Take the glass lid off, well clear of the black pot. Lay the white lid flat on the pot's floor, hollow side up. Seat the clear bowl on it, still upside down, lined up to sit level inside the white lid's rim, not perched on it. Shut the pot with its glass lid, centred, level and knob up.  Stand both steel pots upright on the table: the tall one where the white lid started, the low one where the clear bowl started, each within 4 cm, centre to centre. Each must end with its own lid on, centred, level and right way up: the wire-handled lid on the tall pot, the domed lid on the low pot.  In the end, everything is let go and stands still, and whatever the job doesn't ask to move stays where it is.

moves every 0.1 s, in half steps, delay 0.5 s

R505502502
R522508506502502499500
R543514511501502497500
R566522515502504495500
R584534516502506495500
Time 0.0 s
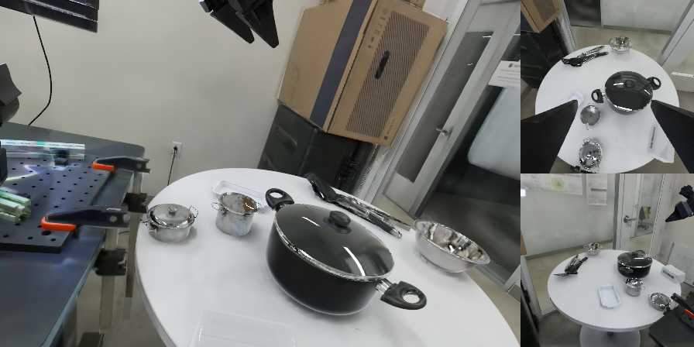C521 R499492372571563531541499409087

R597544518503506492500
R605554516503506492500
R608566513503508490500
R609576509503508490500
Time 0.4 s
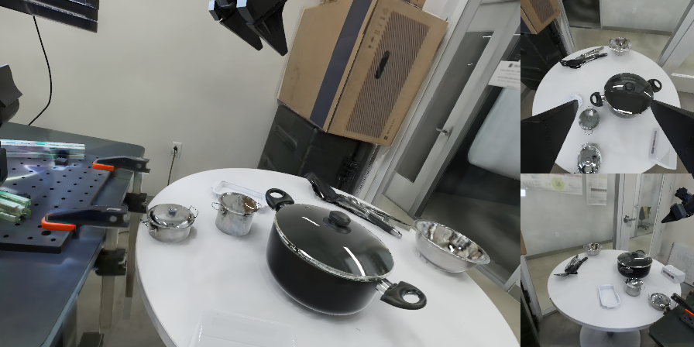C521 R505494373572562531541499409086

R605584504505508490500
R598590498505508491500
R588596495503508490500
R577594489503508490500
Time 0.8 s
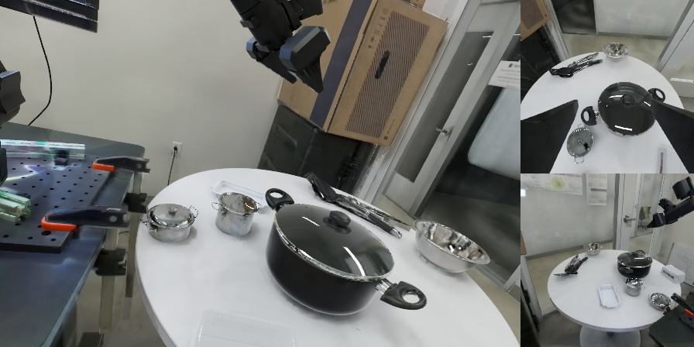C521 R524505376576558529537498407086

R564592488503508490500
R552586484503506492500
R540576482502506493500
R528564485502504495500
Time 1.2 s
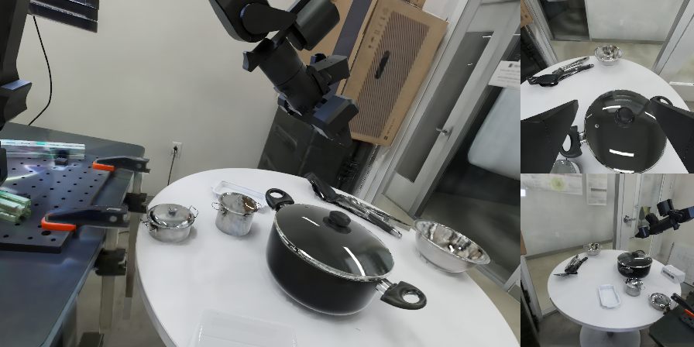C521 R544523377581553526531498405086

R519546488500504496500
R510526494
R506508498
hold
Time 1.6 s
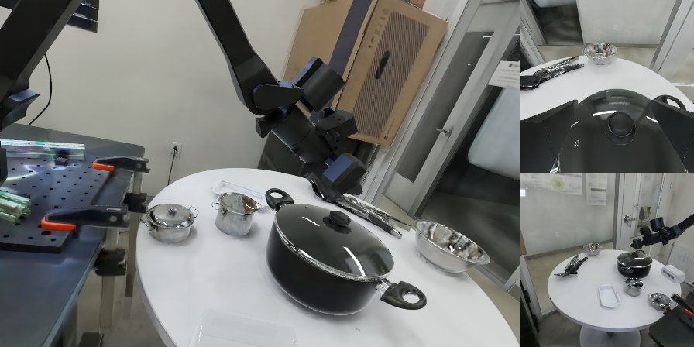C521 R556541374585547523527498404086

hold
hold
hold
hold
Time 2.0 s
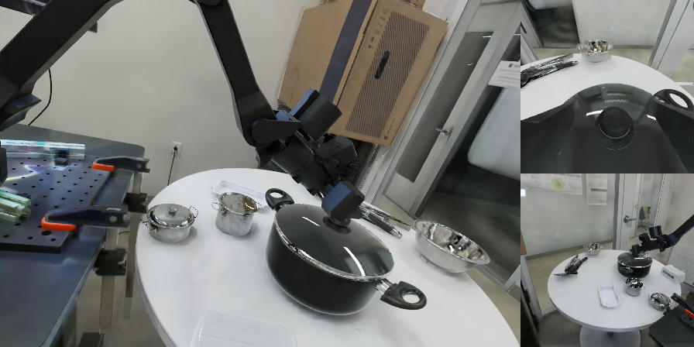C521 R559550372587546521525498403086

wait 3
R503508501502500499482
R505516502502500499482
R504524500502500499493
R502526499500500500507
R500526500
R498522501
R498516501
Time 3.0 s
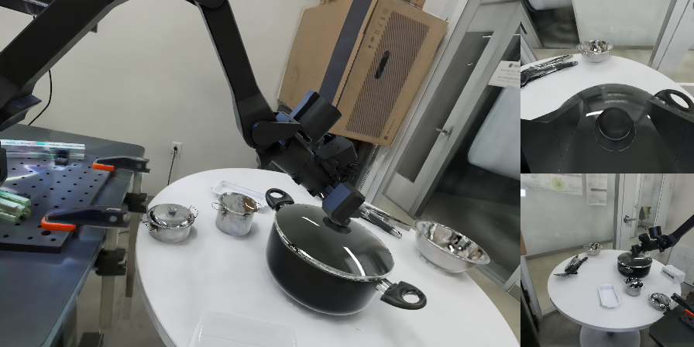C521 R559551372587545521525498403068

R500514500
R500516500
R500516500
R499510498
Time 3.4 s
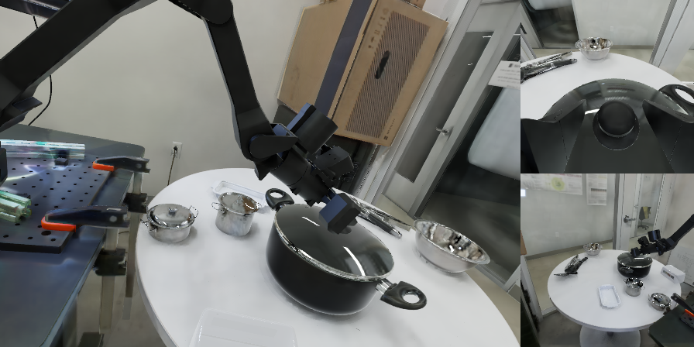C521 R560555372587545521524498403067

hold
R498502501500500500460
R498502501500500500460
R499500498500500500460
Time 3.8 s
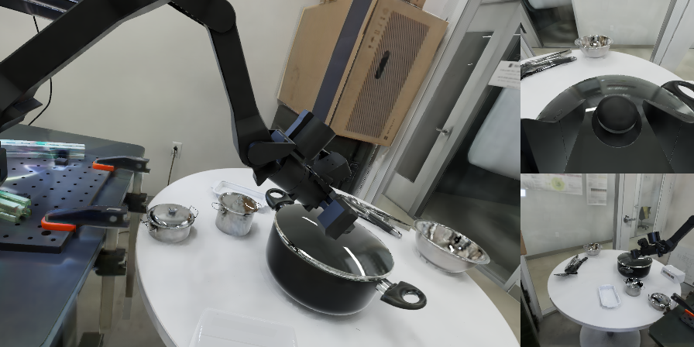C521 R560558372587545521524498403067

R500498500500500500461
R501496502500500500461
R501498502500500500461
R500492500
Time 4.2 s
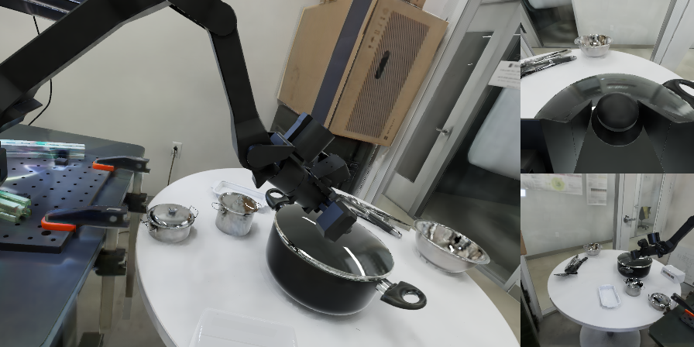C521 R560559372587545521524499403047

R500486500
R500480500
R502468499
R500462500
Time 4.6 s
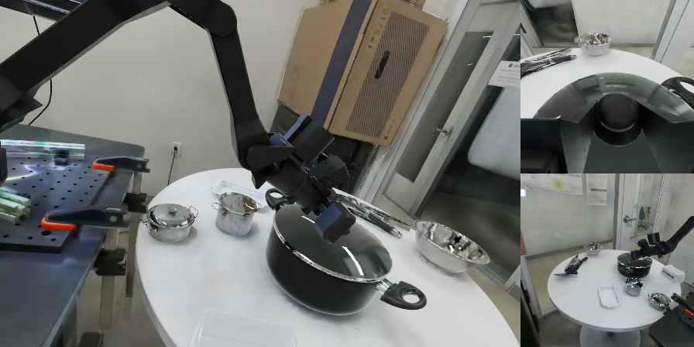C521 R559559372586545521524499403040

R502462499
R503474501
R502488499
R502494499
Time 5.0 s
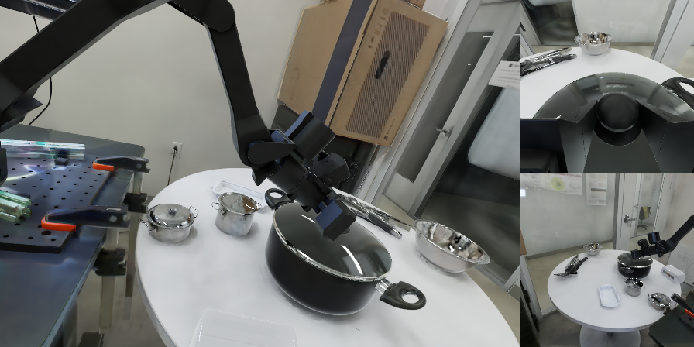C521 R559558372586547521524499403040

R502494499
R501494502
R501494502
R502496499
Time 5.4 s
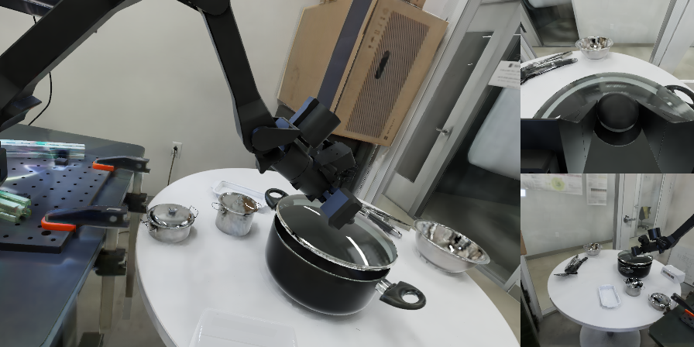C521 R559553372586547521524499403040

hold
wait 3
R503498512499498498490
R506494543499492498490
R508490585502486499490
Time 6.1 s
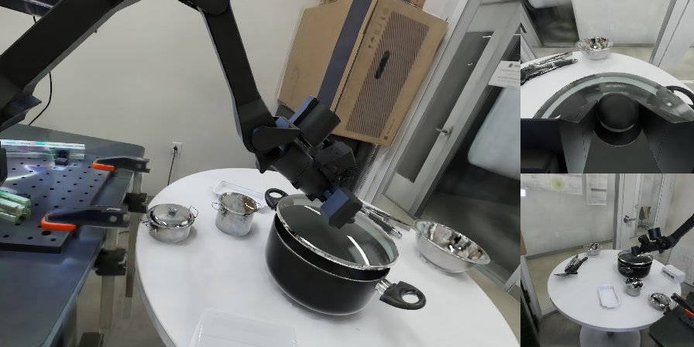C521 R559553372586546521524499403040

R505486627502478499490
R497484662503472501490
R486482688501468502490
R466478709502464499490
R446476721502462499490
R424474721502462499490
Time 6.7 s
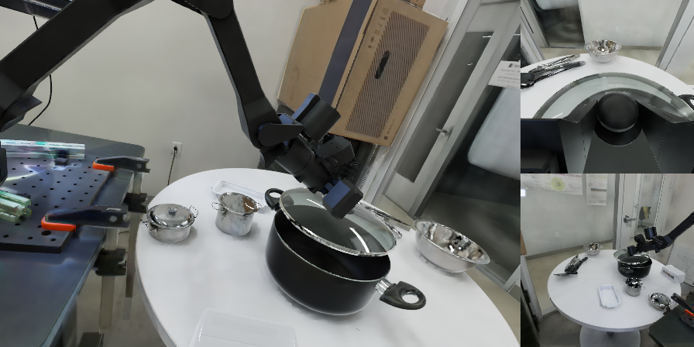C521 R561551383585545526530498405040

R401474718503462501490
R385476700503464501490
R379478677503466501490
R384480647502470499490
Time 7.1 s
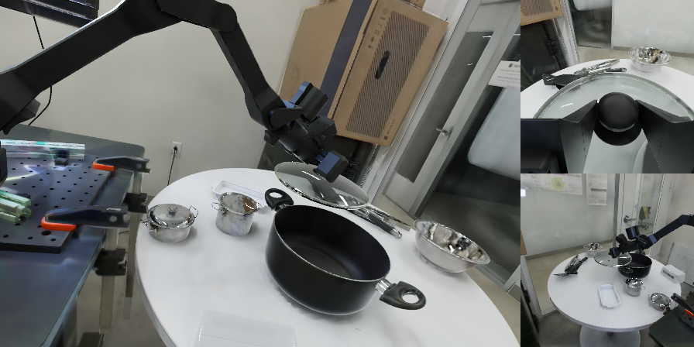C521 R557548422577545546552499414040

R395484617502476499490
R418490582500484500490
R451496545500490500490
R482498516
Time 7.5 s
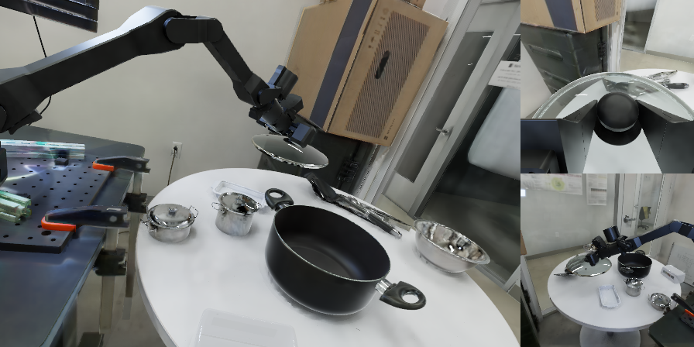C521 R538544465562544565572501431040

hold
R506498498
hold
hold
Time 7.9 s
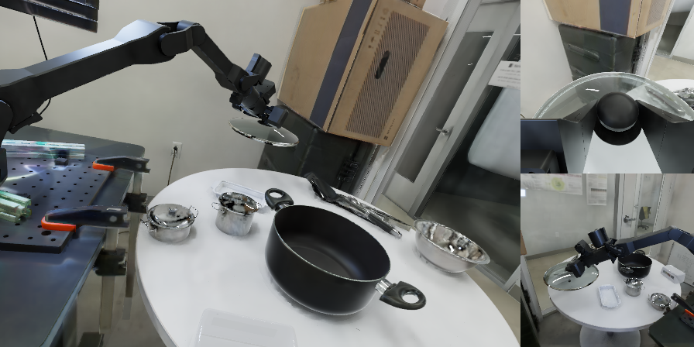C521 R518541487551544574582501443040

hold
hold
hold
R503524503
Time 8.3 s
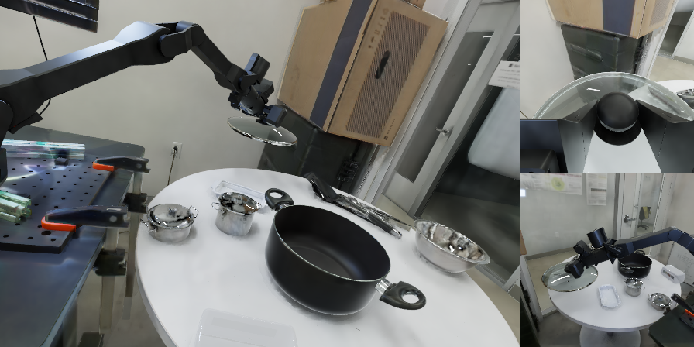C521 R518541488550543575583501444040

R508582510
R508648514
R504686509
R496680500
R491618495
R497544497
hold
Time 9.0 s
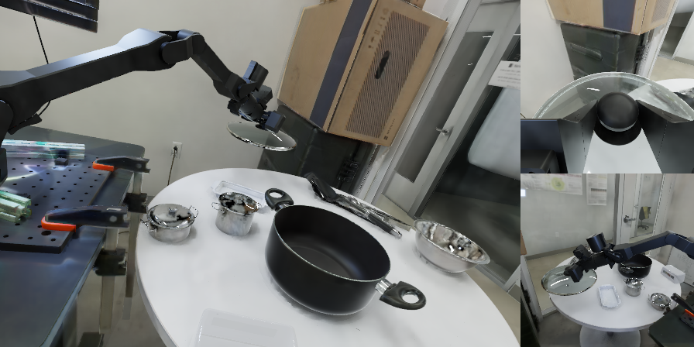C521 R518550489550542575583501444040

R501488504
R499494503
hold
hold
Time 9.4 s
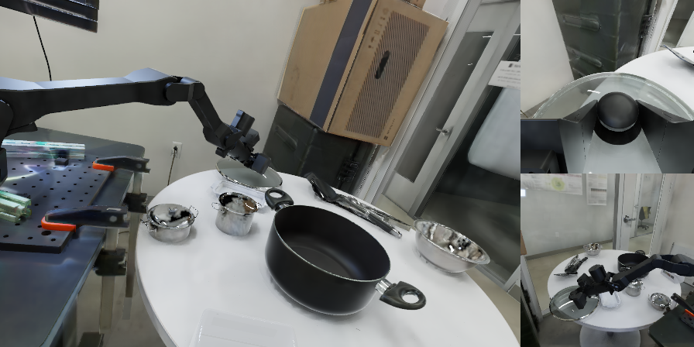C521 R517582487550545574583501444040

hold
hold
hold
R498506501
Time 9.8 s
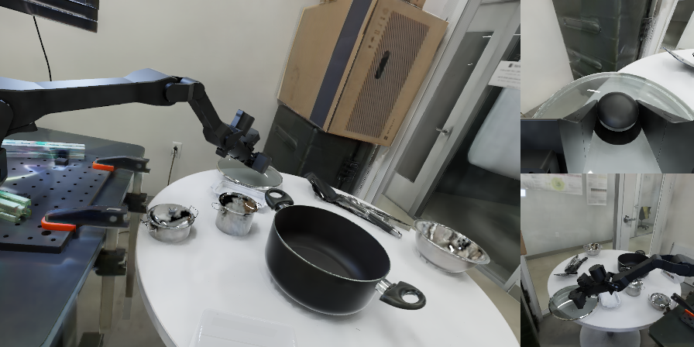C521 R517580488550544575583501444040

R499508503
R501512502
R498516501
R500516500
R502514499
R503512501
R499514503
R498508501
R499506498
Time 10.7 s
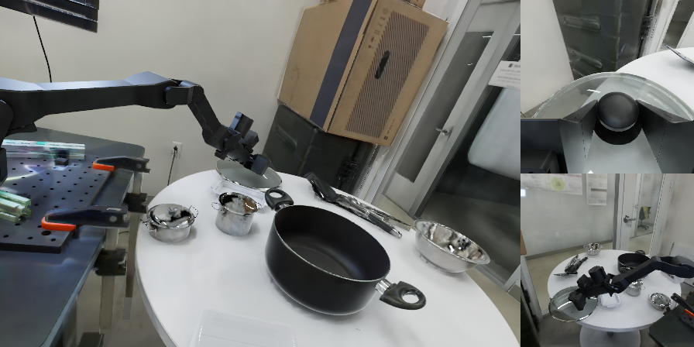C521 R517583488550544575583501444040

R499508498497500499529
R499506498497500499529
R499506498500500500528
R497508499500500500507
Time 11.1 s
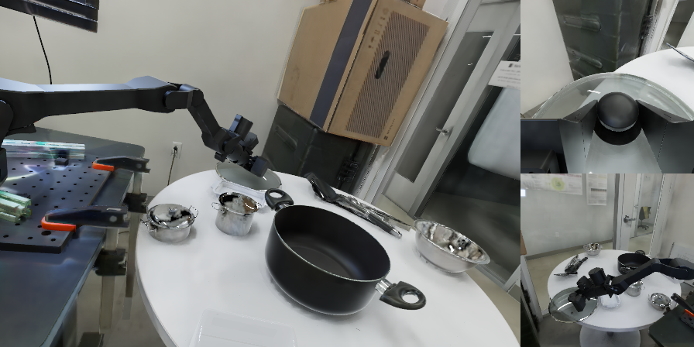C521 R517584488550543575583501444040

R499514496
R500510496
hold
hold
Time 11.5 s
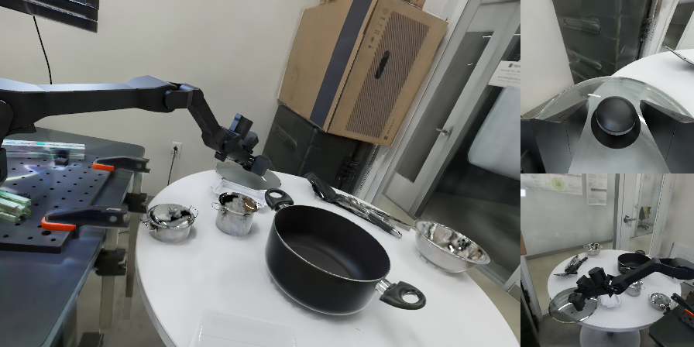C521 R517582489551541575583501444065

hold
R500488500
R500474500
R500470500
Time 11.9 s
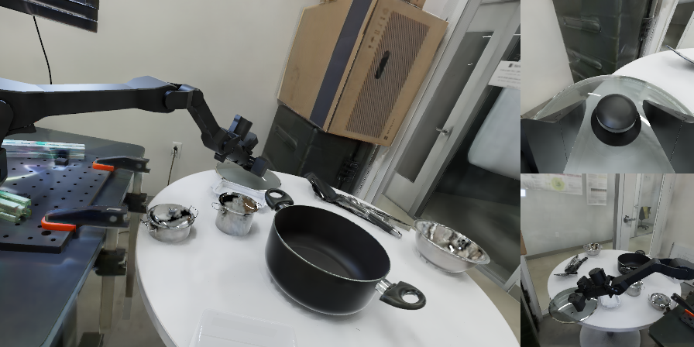C521 R517584488551542575583501444067

R502468499
R497470499
R497480499
R502478499
R502472499
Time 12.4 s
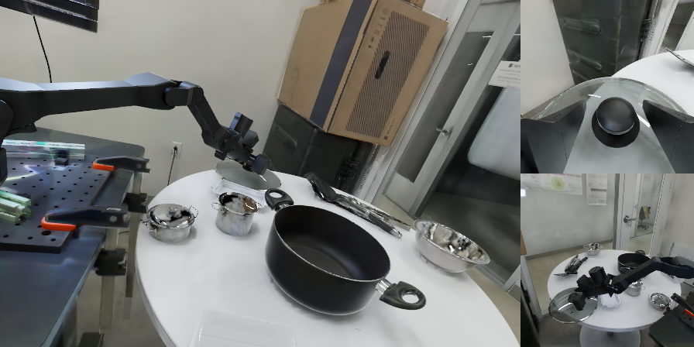C521 R517581488551542575583501444067

R501470497
R497470499
R497472499
R501478497
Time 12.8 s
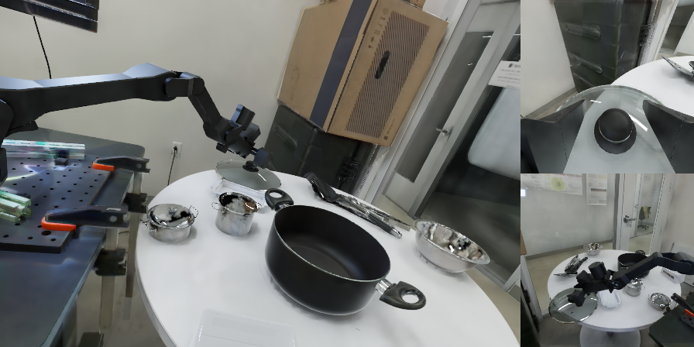C521 R517576488551542575583501444067

R501478497
R501476497
R497472499
R500468500
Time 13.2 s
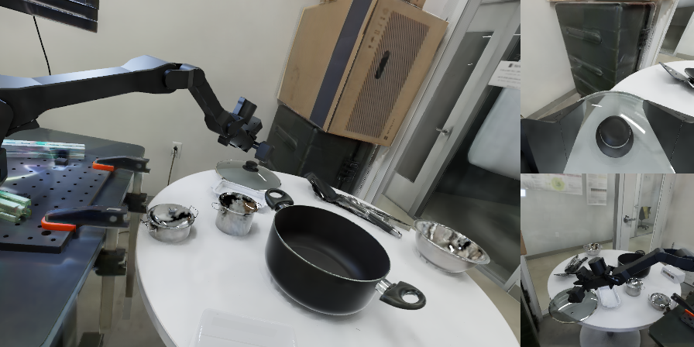C521 R517570488551542575583501444067

R502468499
R501478497
R500490500
hold
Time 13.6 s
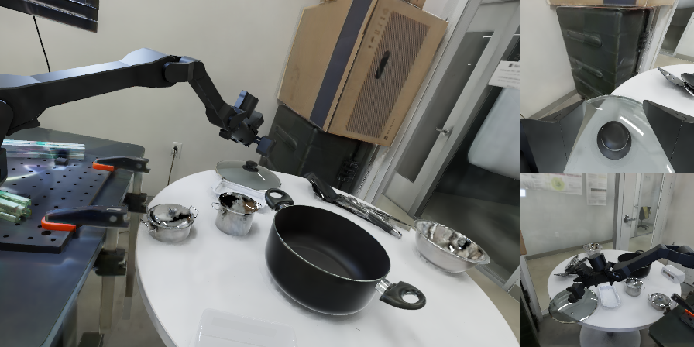C521 R517565488551542575583501444067

hold
hold
hold
hold
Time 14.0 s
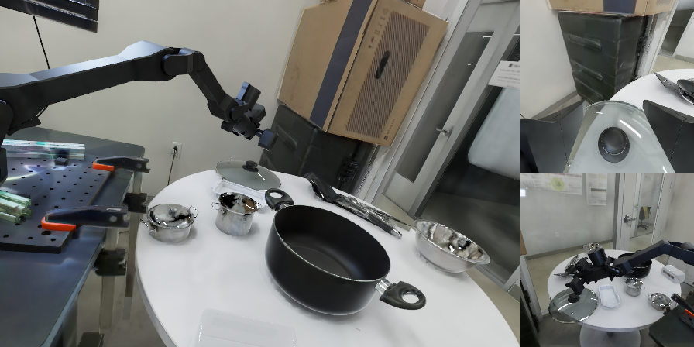C521 R517560488551542575583501444067

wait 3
R500504496500502504500
R504514488496508512500
R509530475494518522500
R512542461491526532500
R514552447489536539500
R511556435488544541500
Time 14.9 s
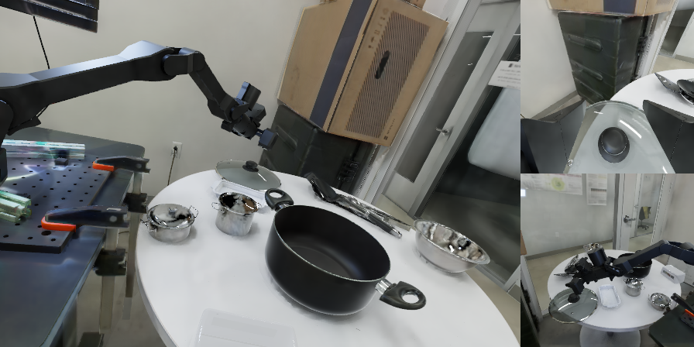C521 R517560488551542575583501444067

R507556424486550542500
R503554415484554541500
R500546408483556539500
R498538402483558533500
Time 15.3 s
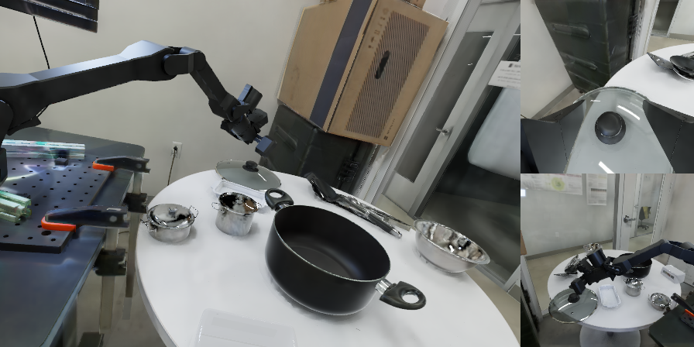C521 R518567482553555565573510432067

R492532402482556526500
R490522409484552519500
R490512420484546513500
R491506433487538510500
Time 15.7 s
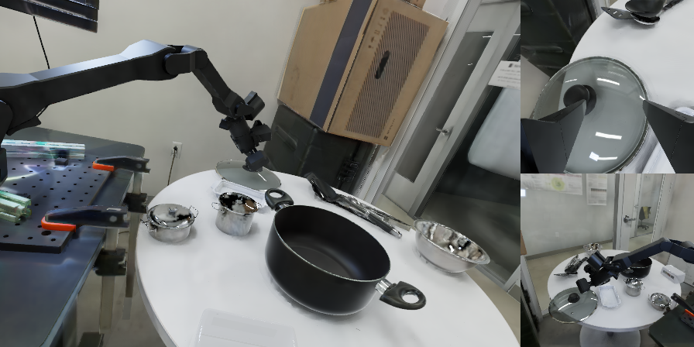C521 R519578466553575539540518410067

R494502446490530506500
R495500470494518502500
R499498487498506501500
hold
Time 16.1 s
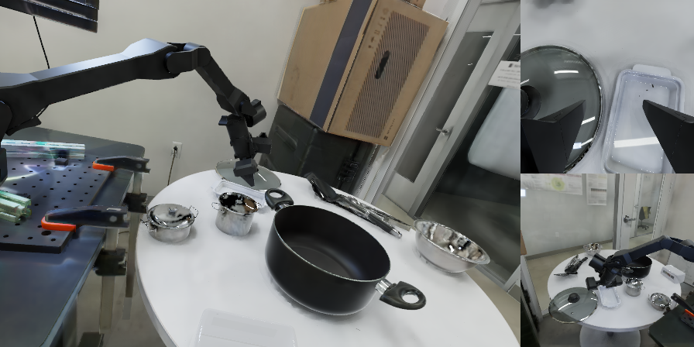C521 R517583447549587509501509400067

hold
hold
hold
R500510500500500500495
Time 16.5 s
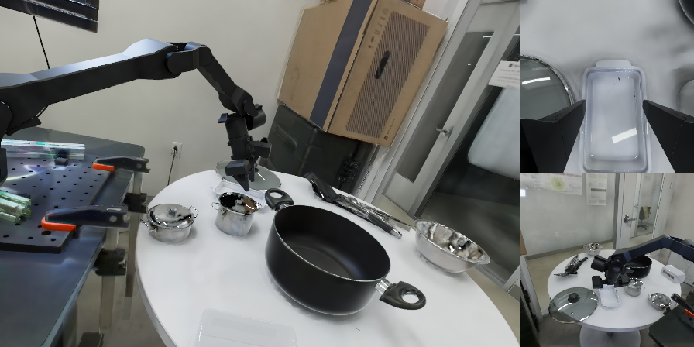C521 R515583438546588494483502402067

R499522498500500500495
R499528498500500500492
R499526498500500500492
R500526500500500500492
R501526502
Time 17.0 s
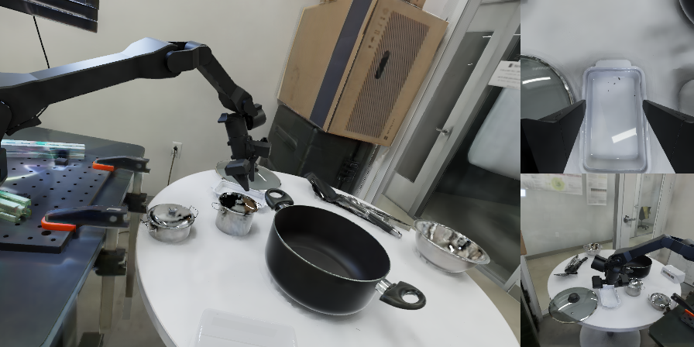C521 R515583438546589494483502401066

R500522500
R502514499
R502512499
R500514500
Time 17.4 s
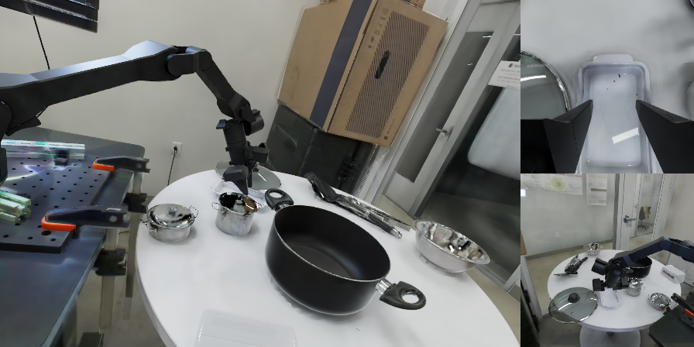C521 R515588438546588494483503401051

R500514500
R502508499
hold
R500502500500500500536
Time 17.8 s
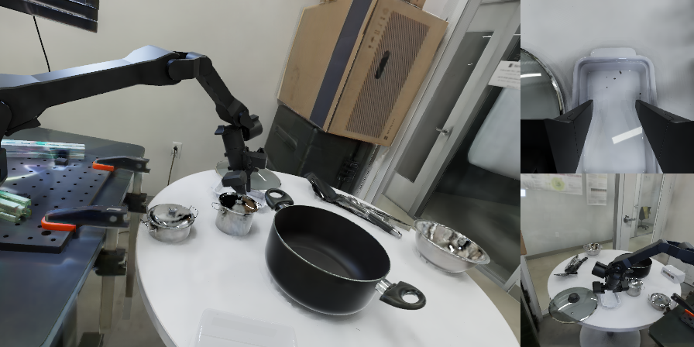C521 R515592437546588494483503401050

R500502500500500500536
R500502500500500500526
R500500500500500500524
R501500502500500500524
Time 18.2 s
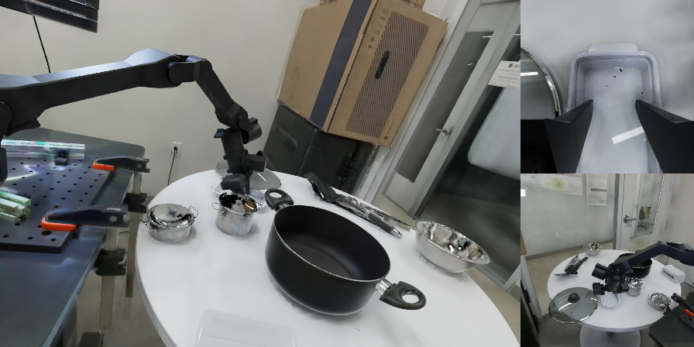C521 R515594437546588494483503401050

R500500500500500500524
R500494500500500500524
R500488500500500500524
R499478498500500500524
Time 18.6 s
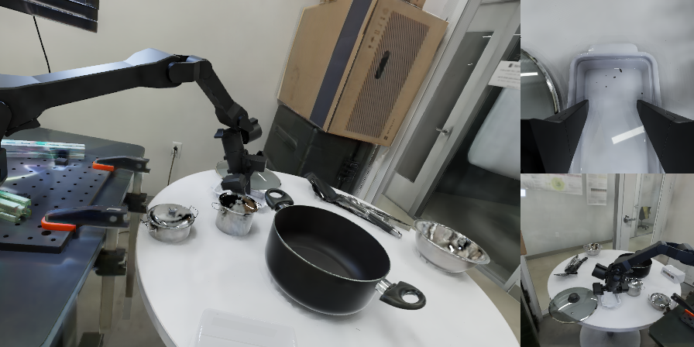C521 R515594437546588494483503402061

R500470500500500500524
R500468500500500500524
R500470500500500500524
R500480500500500500524
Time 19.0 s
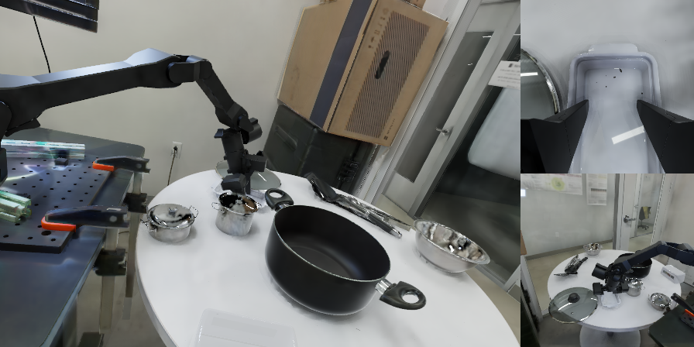C521 R515594437546589494483502401061

R501494497500500500524
R500500500500500500524
R500500500500500500524
R500500500500500500524
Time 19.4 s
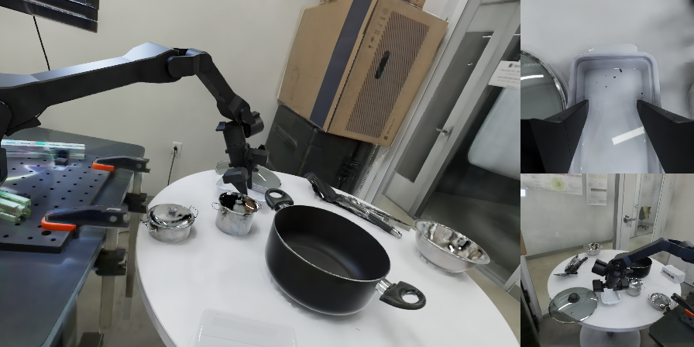C521 R515588437546589494483502401061

R500498500500500500524
R500500500500500500524
R504496499500498500524
R507488497499492503524
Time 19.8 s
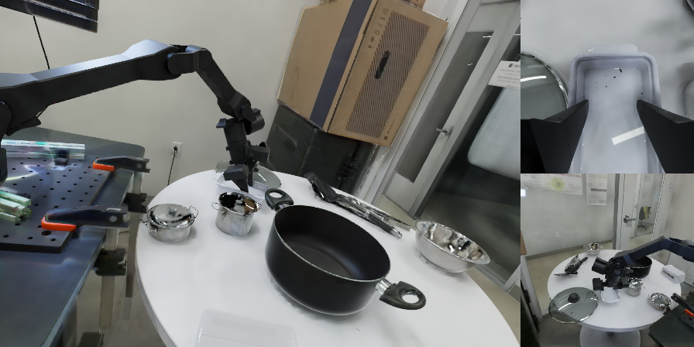C521 R515587437546589494483502401061

R515472494500484504524
R523458489500476506524
R526448485500468504524
R528442483498462505524
R530434477499458503524
R529430476501456502524
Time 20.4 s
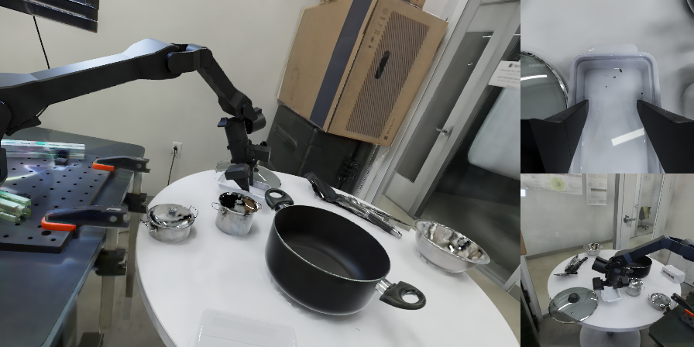C521 R516585437545589496487502401061

R528428472501456497524
R526428473502458495524
R523434472502460493524
R518440476502462493524
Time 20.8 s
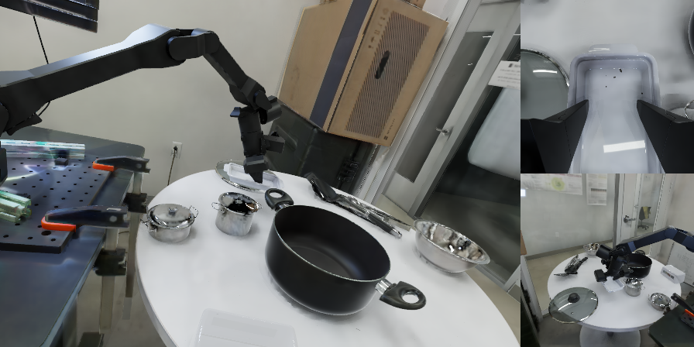C521 R521575434541591506510502400061

R513448478502468493524
R509462484500478494524
R505480490501486497524
R501490497502494499524
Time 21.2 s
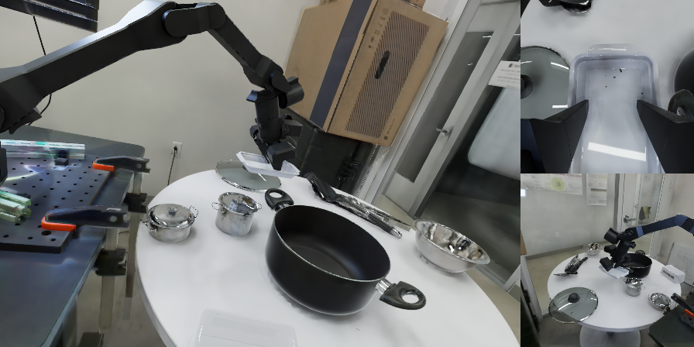C521 R528560429538590519538503408061

R498498501500498500524
R500500500500500500524
R500500500500500500524
R500500500500500500524
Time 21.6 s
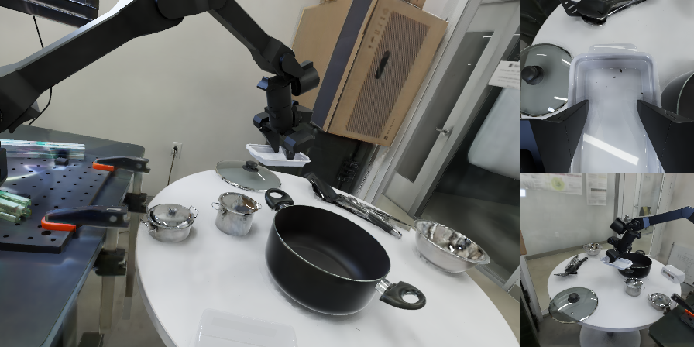C521 R531551425537588528556502417061

R500500500500500500524
R519506482500504500524
R570518427500516500524
R622534357500532500524
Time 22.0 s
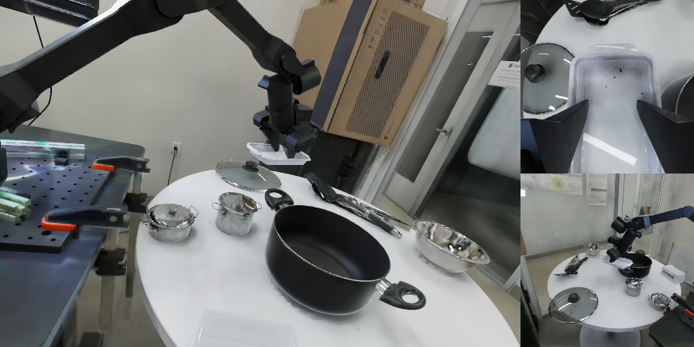C521 R531550425537588529557503418061

R648544302500540500524
R637546280499542498524
R602542301499536498524
R560528364500524500524
R524512446500508500524
R504500494500500500524
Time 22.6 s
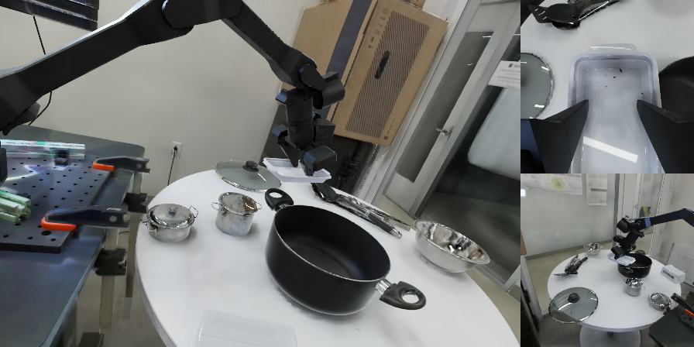C521 R547555406541588524545503411061

R498500507500498500524
R499500503500500500524
R502498499500500500524
R502500499500500500524
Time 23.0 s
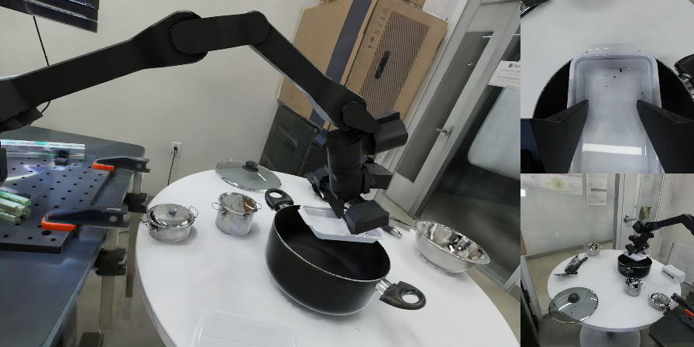C521 R564563371545588513524503403061

R500500500500500500524
R498500501500500500524
R500500500500500500524
R499500498500500500524
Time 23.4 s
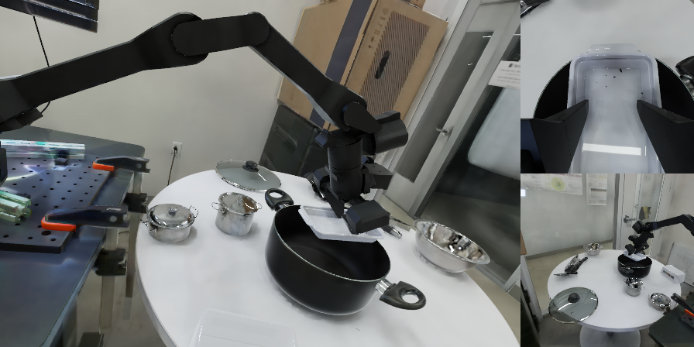C521 R564563372545588514525503403061

R500500500500500500524
R500502500500500500524
R501498502500500500524
R500500500500500500524
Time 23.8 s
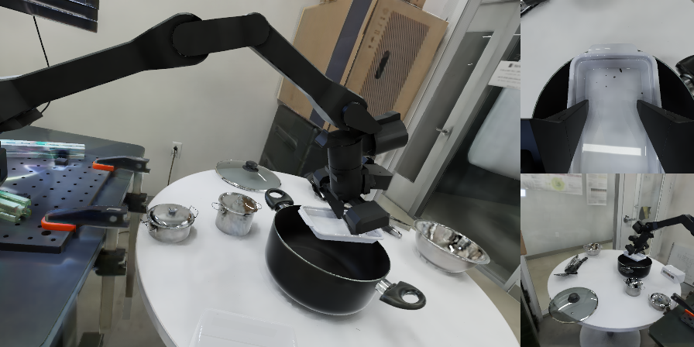C521 R564563372545588514525503403061

R502500499500500500524
R500502500500500500524
R500498500500500500524
R498502501500500500524
R501498502500500500524
R500500500500500500524
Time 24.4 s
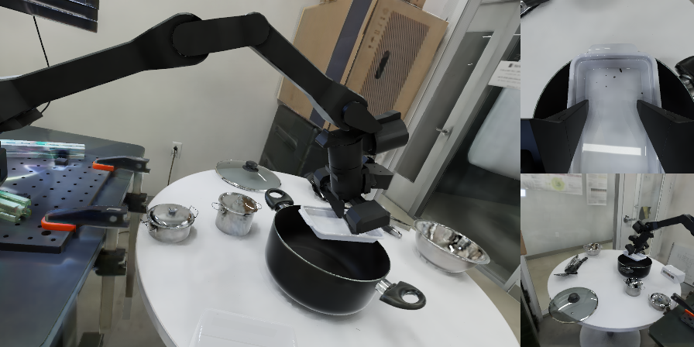C521 R564563372545588514525503403061

R500500500500500500524
R499500498500500500524
R500498500500500500524
R500500500500500500524
R500500500500500500524
